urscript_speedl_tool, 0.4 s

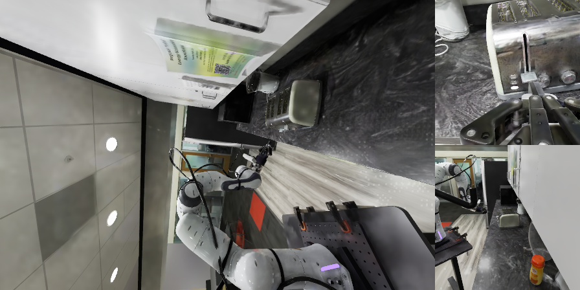R -634 485 512, 58 37 72, 74 11 -66, 0. Camera 631, -81 15 57, 18 98 0

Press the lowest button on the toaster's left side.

speedl(in_tool([-0.101, -0.010, 0.065, 0.03, 0.02, -0.13]), a=5)
rq_move(255)
